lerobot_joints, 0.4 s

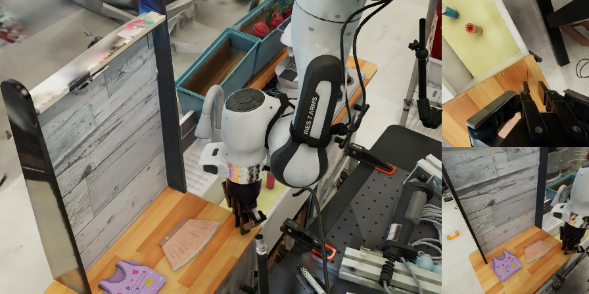R joints -4 53 8 -120 -41 171 -26, 489 88 28, -1 0 -100, -92 38 1, 22. Camera -5 795 1050, 45 -58 -68, -79 -62 0
{"j1.pos": -4.1, "j2.pos": 53.4, "j3.pos": 7.6, "j4.pos": -120.2, "j5.pos": -41.1, "j6.pos": 170.7, "j7.pos": -26.1, "grip.pos": 24}

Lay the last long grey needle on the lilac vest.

{"j1.pos": -3.0, "j2.pos": 56.2, "j3.pos": 6.5, "j4.pos": -117.4, "j5.pos": -41.5, "j6.pos": 171.5, "j7.pos": -26.3, "grip.pos": 25}
